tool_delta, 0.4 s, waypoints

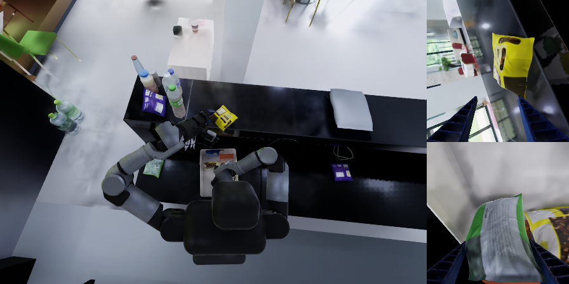R 109 1173 265, 16 94 30, -98 11 19, 87. L 3 793 446, 62 50 60, -36 86 -35, 61. Camera 1281, 1 93 36, 100 -1 0

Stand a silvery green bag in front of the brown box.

R500502506500500500493 L500500500500500500501
